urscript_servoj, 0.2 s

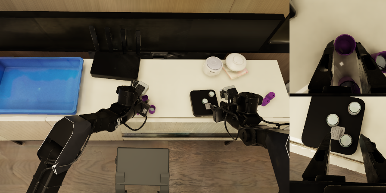R joints 1 102 -65 -20 11 -9, 507 -287 72, 68 21 -70, 29 -96 -1, 37. L joints -40 133 -109 -10 11 13, 544 -1 28, 65 -41 -64, -53 -85 1, 26. Camera 150 1 854, 44 0 -90, 3 -100 2
servoj([0.0135, 1.7802, -1.1352, -0.3566, 0.1836, -0.1626]) # right
rq_move(161) # right
servoj([-0.6973, 2.3246, -1.8940, -0.1729, 0.1975, 0.2323]) # left
rq_move(189) # left

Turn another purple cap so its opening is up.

servoj([0.0088, 1.7922, -1.1382, -0.3569, 0.1875, -0.1690]) # right
rq_move(164) # right
rq_move(205) # left
